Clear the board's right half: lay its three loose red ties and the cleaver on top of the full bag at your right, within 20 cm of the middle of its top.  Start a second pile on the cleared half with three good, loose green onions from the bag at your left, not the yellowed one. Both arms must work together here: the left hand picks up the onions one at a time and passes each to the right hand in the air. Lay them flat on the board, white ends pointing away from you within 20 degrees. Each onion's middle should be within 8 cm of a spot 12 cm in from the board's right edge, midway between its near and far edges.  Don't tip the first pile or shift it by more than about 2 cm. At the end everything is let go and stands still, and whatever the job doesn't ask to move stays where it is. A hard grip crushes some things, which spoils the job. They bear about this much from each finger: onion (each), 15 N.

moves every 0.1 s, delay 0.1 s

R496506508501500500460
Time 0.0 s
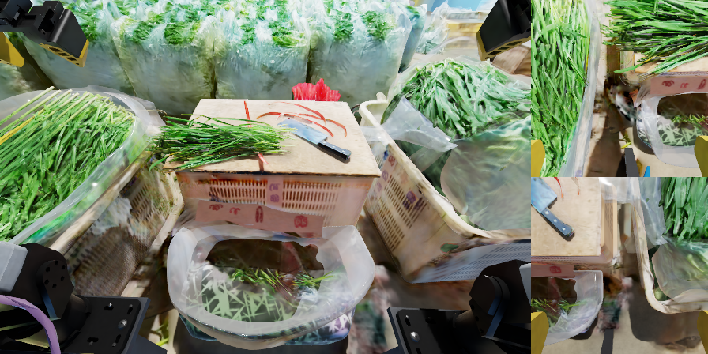C544 R590523334503586550600498497093 L417527341503589545600499496093

R491512516501501500460
R486519527502501500460
R485520535505503499464
R489520539506505499475
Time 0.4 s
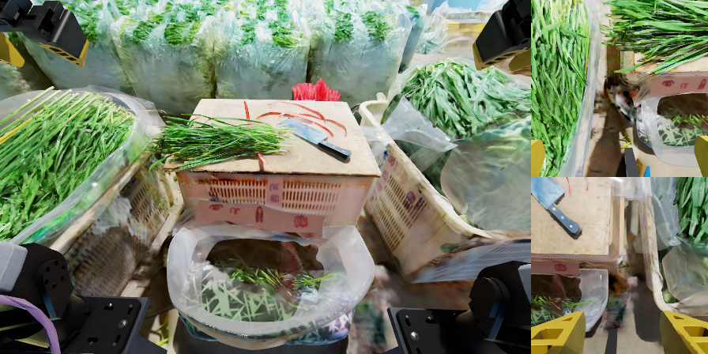C544 R585529339500588548600500500027 L417527341503589545600499496093

R490519542507506498492
R490518544508506498500
R489518544508506498500
R493512536508506498500
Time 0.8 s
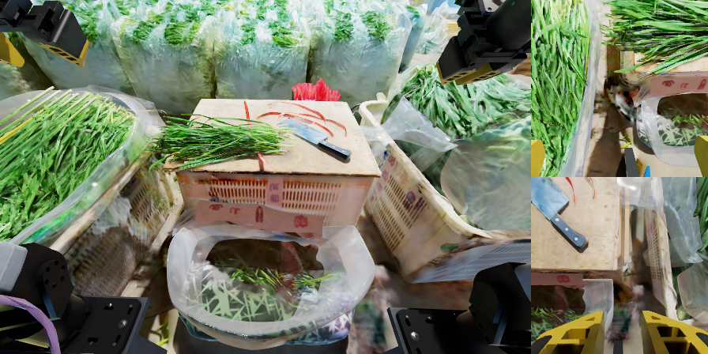C544 R579538349500587549600500499019 L417527341503589545600499496093

R493512536508506498500
R491513537508506498500
R488518541507505498500
R491515534506505498500
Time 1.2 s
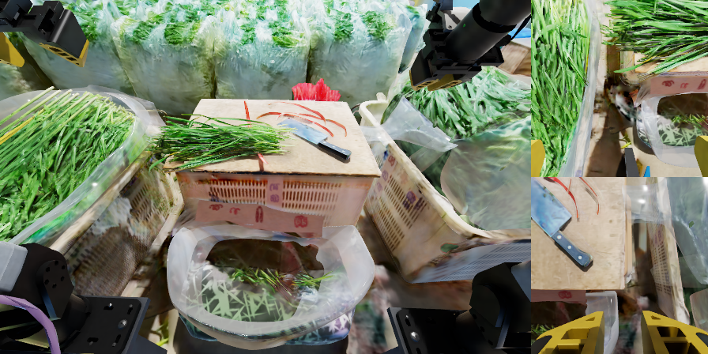C544 R575544358502585552600500497019 L417527341503589545600499496093

R492515535507505498500
R491514536508505498500
R487518541508505499500
R490515534507505499500
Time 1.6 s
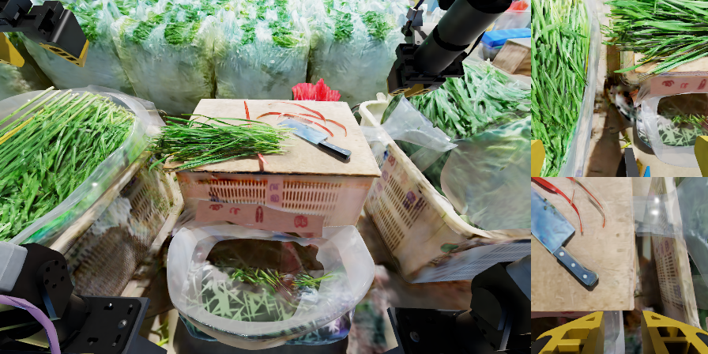C544 R571551367503584554600500495019 L417527341503589545600499496093

R490515534507505499500
R489515535507505498500
R486519540507505498500
R489514534507504498500
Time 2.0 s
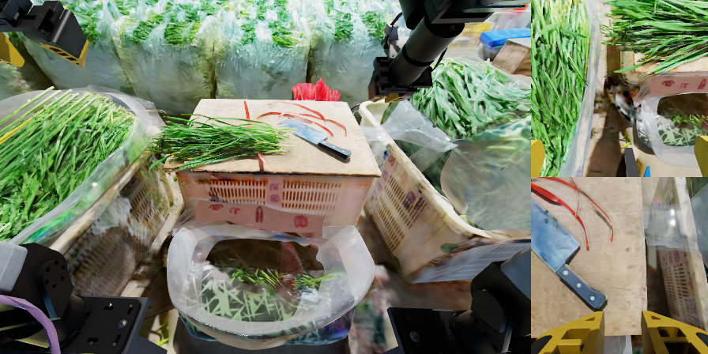C544 R566559375504584554600499494019 L417527341503589545600499496093

R490509537509505499500
R489504541511505499500
R485508546511505499500
R487504539509504499500
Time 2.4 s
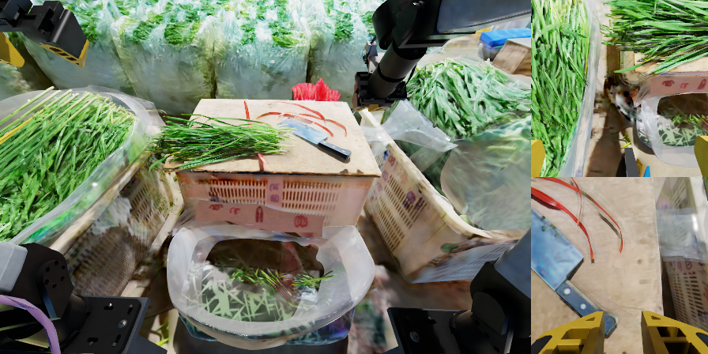C544 R562567383505583555600499492019 L417527341503589545600499496093

R487503539510504499500
R487502542511505499500
R484506547511505499500
R487505539509504499500
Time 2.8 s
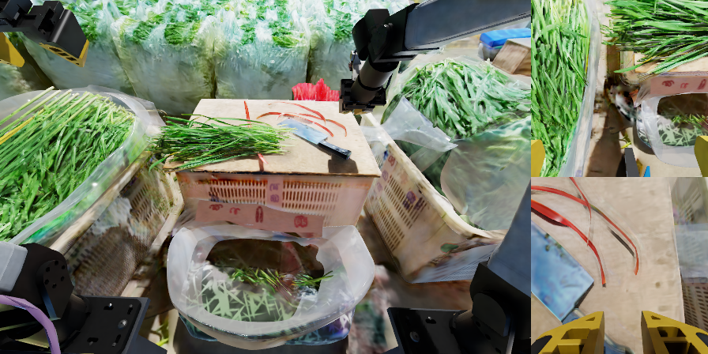C544 R557573392506581558600499491019 L417527341503589545600499496093

R488505536509504499500
R490502535509505500500
R489501537510505500500
R489502533509504499500
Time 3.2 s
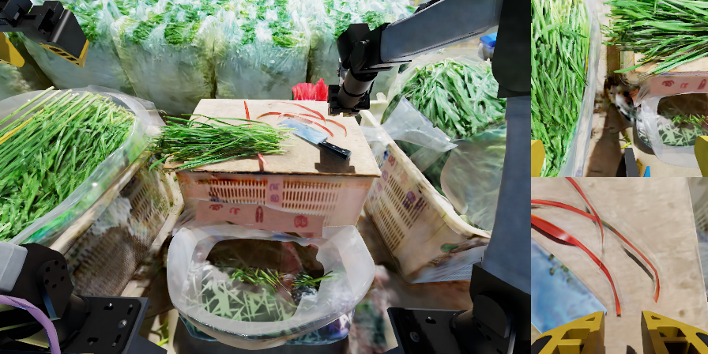C544 R554579400507580560599499490019 L417527341503589545600499496093

R491501527507504499500
R493498524507504499500
R494495522507504499500
R495496520507504499500
